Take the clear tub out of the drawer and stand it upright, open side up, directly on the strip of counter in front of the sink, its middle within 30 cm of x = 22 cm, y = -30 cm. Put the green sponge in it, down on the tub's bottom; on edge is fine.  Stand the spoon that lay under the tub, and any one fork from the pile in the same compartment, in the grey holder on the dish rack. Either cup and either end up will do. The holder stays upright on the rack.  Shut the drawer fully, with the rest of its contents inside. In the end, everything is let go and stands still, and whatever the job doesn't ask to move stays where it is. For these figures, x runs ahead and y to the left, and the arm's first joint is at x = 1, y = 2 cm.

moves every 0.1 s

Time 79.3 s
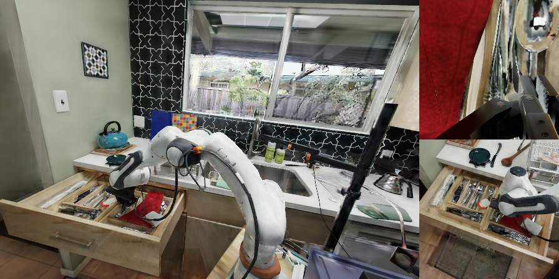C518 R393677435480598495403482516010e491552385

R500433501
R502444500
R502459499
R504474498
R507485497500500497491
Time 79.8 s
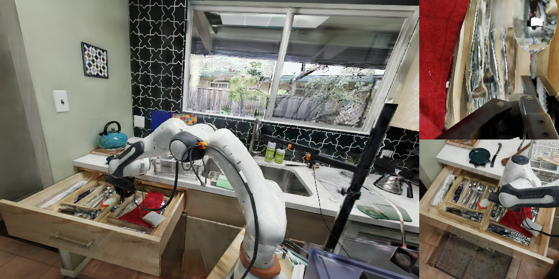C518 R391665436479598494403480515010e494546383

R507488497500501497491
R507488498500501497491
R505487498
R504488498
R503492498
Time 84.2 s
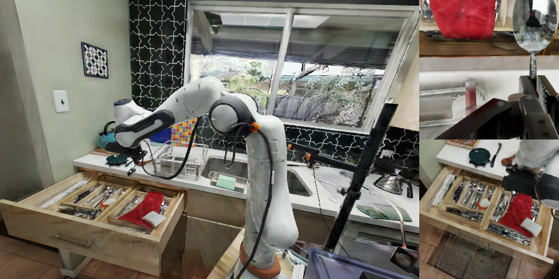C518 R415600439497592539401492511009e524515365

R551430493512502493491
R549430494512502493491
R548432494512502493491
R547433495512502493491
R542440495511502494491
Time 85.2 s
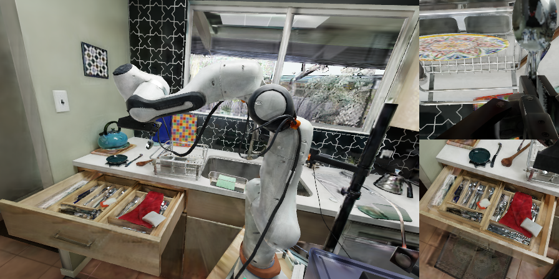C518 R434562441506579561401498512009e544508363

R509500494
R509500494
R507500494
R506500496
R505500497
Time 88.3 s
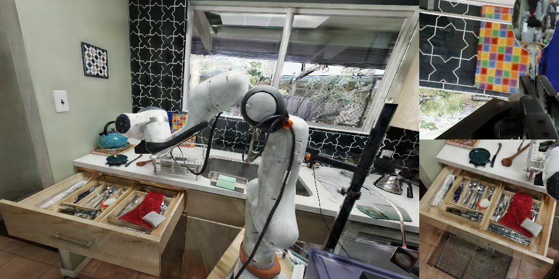C518 R442571463514535593401514509009e540509363

R501534524511496495491
R499538516505497497491
R497540510
R496540507
R496538506
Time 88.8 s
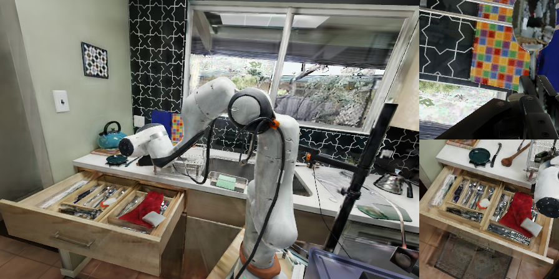C518 R441584467513527596402517508009e533511364

R497535506
R498530506
R499521506
R499518506
R499516506
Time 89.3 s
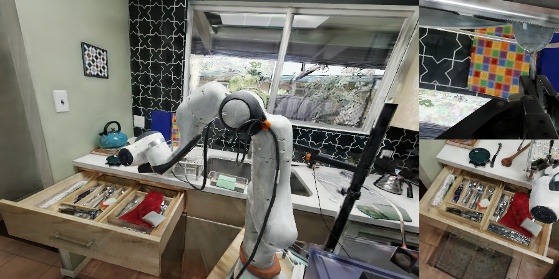C518 R441592467513526596402517508009e528513365

R499515506
R500515506
R500516506
R499516506
R499516505
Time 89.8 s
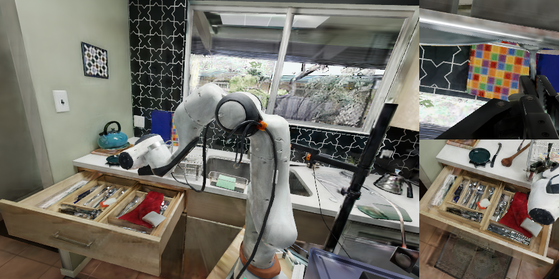C518 R440596467513526596402517508009e526514365

R499513505
R499510505
R500508505
R500506505
R500505504
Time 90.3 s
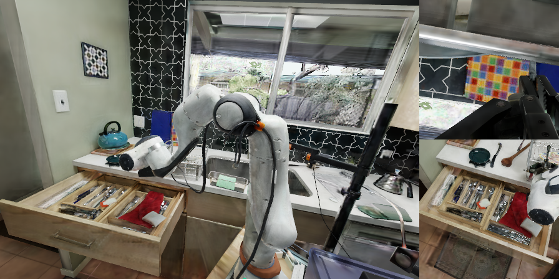C518 R440598467512527596402517508009e525515365

R500503503
hold
hold
hold
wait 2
R499499500500500500518
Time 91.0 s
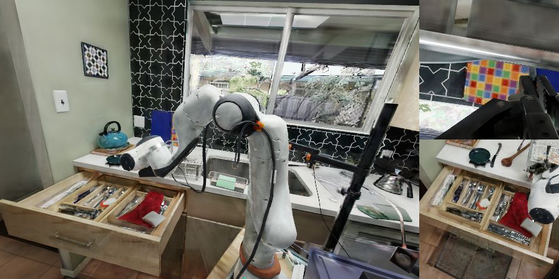C518 R440599468512528595402517507009e524515365

R499499500500500500518
R499499500500500500517
R500499500500500500508
hold
hold
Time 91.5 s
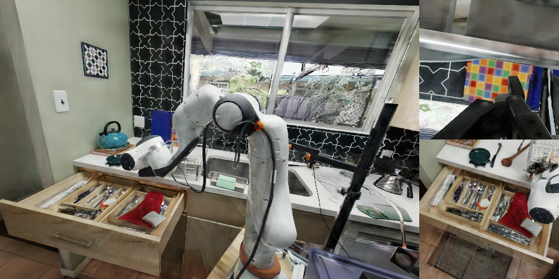C518 R440599468512528595402517507027e524515365

hold
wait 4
R499496488
R497493476
R494493463499501500500
R494493453498502500500
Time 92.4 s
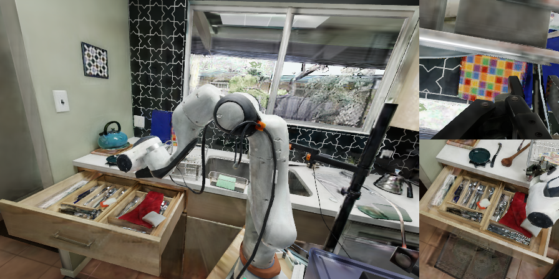C518 R437598463510528596401516505027e525515364

R498495455497503500500
R495506459490505501500
R493516464484506501500
R493518473484506501500
R486523475482506502500
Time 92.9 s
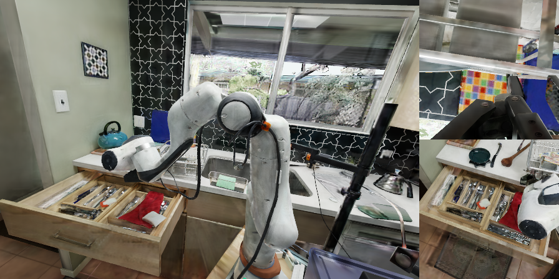C518 R433601449512540591401515507027e524514362

R480530476481505502500
R479532478481505502500
R476536479481505502500
R474539480479506502500
R477536483481505502500
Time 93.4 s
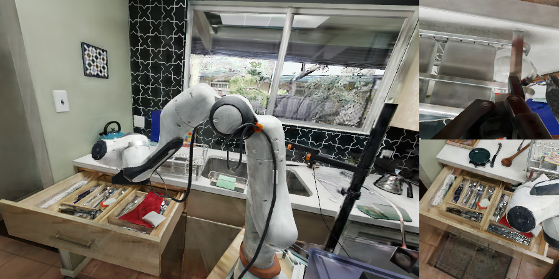C518 R426611442514559580401513508027e520516362

R475537485480505502500
R474540486479505503500
R477536488481505502500
R476538489480505502500
R474542489478505503500
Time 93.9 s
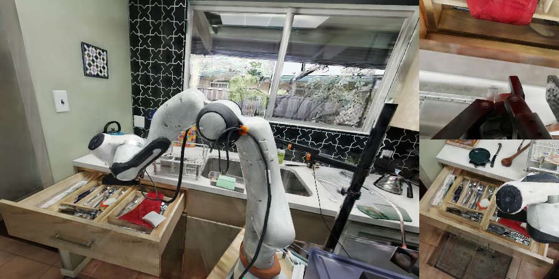C518 R417624436515578561401512510027e512522365

R478536491481505502500
R477538494480505502494
R475541495479505503494
R478536495481504503500
R477539497480504503500
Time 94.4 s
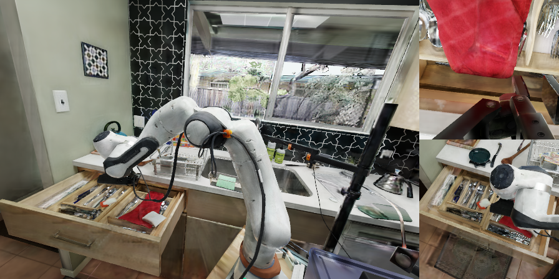C518 R410636435515590540401511512021e504529371

R475543497479505503500
R478537496481504502500
R476541497479504502495
R476544495477505503495
R481536494480504502500
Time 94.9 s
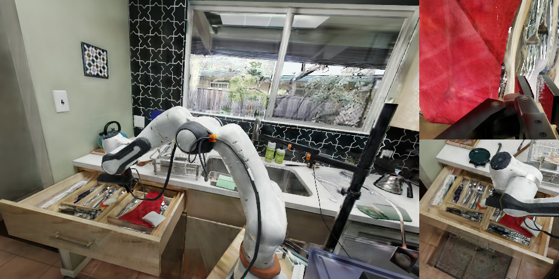C518 R403649437511598517401508514015e498539380

R485539494484504500500
R487540493488503498500
R489536489490502498500
R492536488492502498500
R495533489494501498500
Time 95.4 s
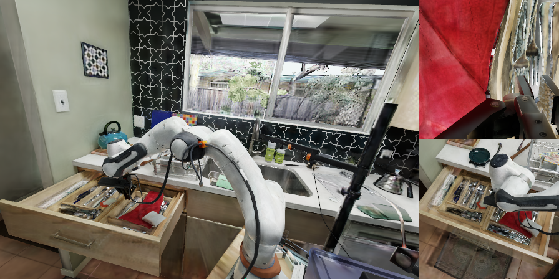C518 R399661438509599508401508515016e493548386

R497529490495501498500
R497525491496501498500
R497522491496501499500
R497519491497501499500
R498517491497501500500
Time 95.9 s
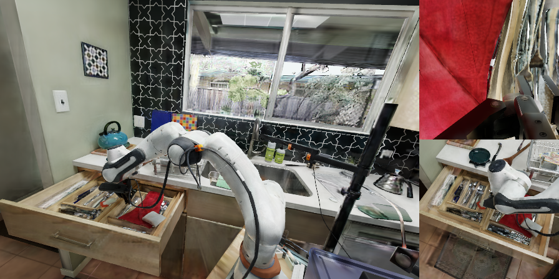C518 R399669438511599506402510515016e491554387

R498516490497501500500
R499515490497501500500
R500516490497501500500
R500514490497501499500
R500511490497501499500
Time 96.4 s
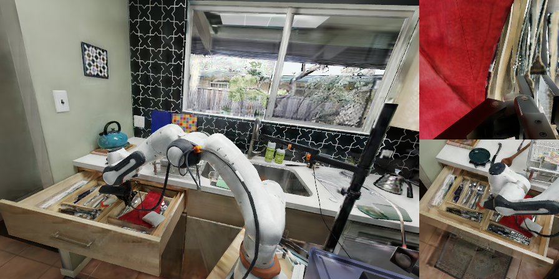C518 R399672438511599506402510514016e490555387

R499508491497501499500
R499506491497501500500
R499506491497501500500
R499506491497501500500
R500505492
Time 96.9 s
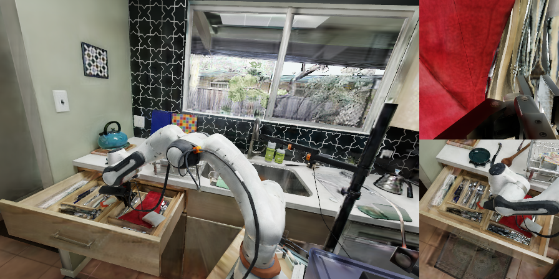C518 R399674437511599504402510515016e490556387

R500504494
R500502496
R500500498
hold
hold
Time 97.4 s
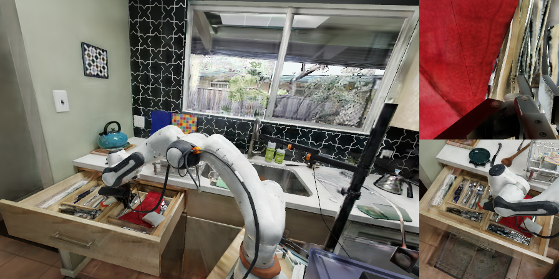C518 R399674435511599503402510515016e490556387

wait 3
R501503501
R500506502
R499509502
R499508502
R499509502
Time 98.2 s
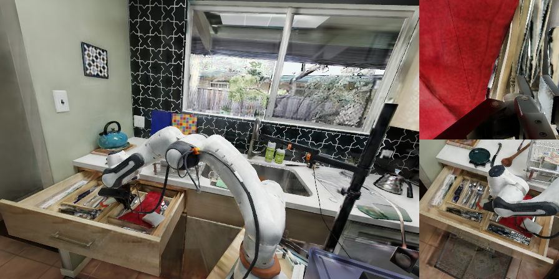C518 R399676435511599503402511515016e489557387

R500509502
R500509501
R501508501
R501507501
R501506501
